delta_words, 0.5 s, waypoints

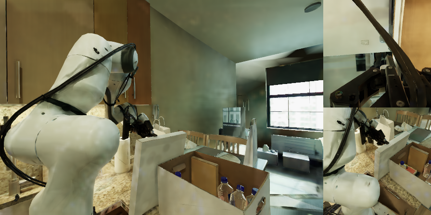R -39 143 650, 62 19 -76, -12 98 15, 6. Camera 547, 0 0 100, 100 2 0

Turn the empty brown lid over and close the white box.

R right 2 up 1 near 3 tipaway 0 close 6
